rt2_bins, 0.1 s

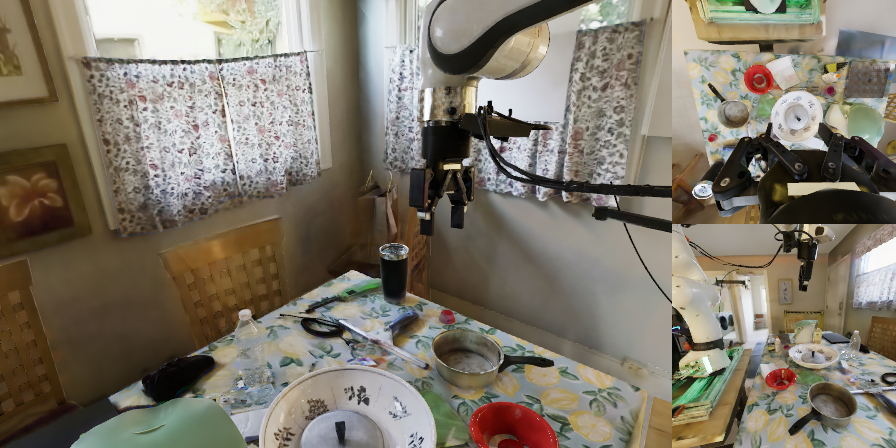R 447 -15 449, -9 18 -98, 12 98 17, 81. Camera 160 553 707, 63 -69 -36, -75 -66 -6

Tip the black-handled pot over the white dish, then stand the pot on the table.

0 130 123 117 125 128 129 40
